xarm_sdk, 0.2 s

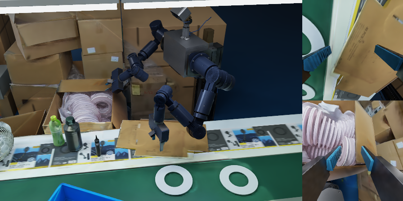R 564 -205 136, 46 -61 -64, -29 -79 54, 43. L 466 422 88, 2 -2 -100, 1 -100 2, 91. Base. Camera 994 1494 1201, -34 -75 -56, -91 41 0
right.set_servo_cartesian([563.7, -204.5, 135.7, 140.1, -32.9, 4.3])
right.set_gripper_position(393)
left.set_servo_cartesian([466.1, 421.7, 87.9, 178.6, -1.2, 0.9])
left.set_gripper_position(845)
base.move(0.0, 0.0, 0.0)

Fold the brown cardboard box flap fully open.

right.set_servo_cartesian([563.6, -204.3, 135.7, 140.1, -32.9, 4.3])
right.set_gripper_position(368)
left.set_servo_cartesian([466.0, 422.0, 87.8, 178.6, -1.2, 0.9])
